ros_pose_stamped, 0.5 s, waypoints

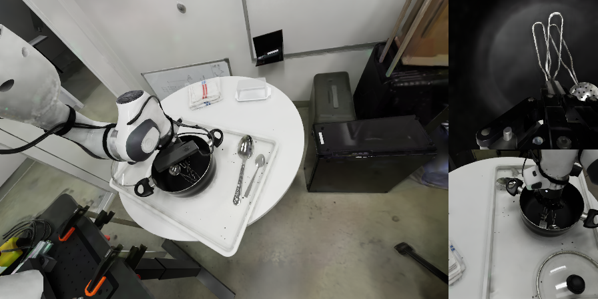R 513 -20 60, -3 2 -100, -86 50 3, 5. Camera 391 -463 604, 35 49 -80, 52 -81 -26
pose: {position: {x: 0.5127, y: -0.0205, z: 0.0597}, orientation: {x: 0.499, y: -0.866, z: -0.017, w: 0.006}}
gripper: {position: 0.0050}

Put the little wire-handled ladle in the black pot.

pose: {position: {x: 0.5312, y: -0.0228, z: 0.0350}, orientation: {x: 0.496, y: -0.869, z: -0.003, w: -0.001}}
gripper: {position: 0.0002}
